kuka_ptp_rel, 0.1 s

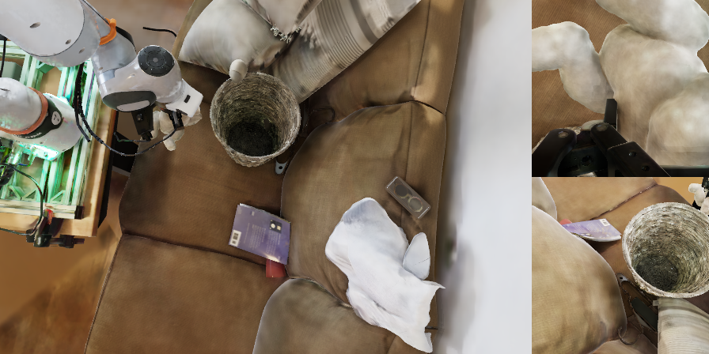R joints 2 18 10 -160 -12 171 -2, 303 90 410, -16 0 -99, -41 91 6, 63. Camera 612 -225 1406, -2 15 -99, 100 10 0

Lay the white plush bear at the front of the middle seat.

PTP_REL {A1 3.80, A2 3.26, A3 -3.18, A4 0.13, A5 0.23, A6 4.73, A7 0.46}
GRIP(24.4)
